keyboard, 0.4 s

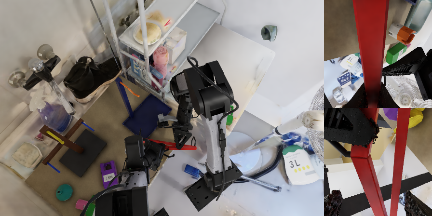R 65 822 197, -18 56 -81, -5 81 58, 65. L 1 817 181, 48 69 54, 20 -68 70, 11. Camera 987, 0 92 39, 100 0 0

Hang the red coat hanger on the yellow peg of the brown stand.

R> a3 r14 w29 i13 e1 l5 L> w1 x11
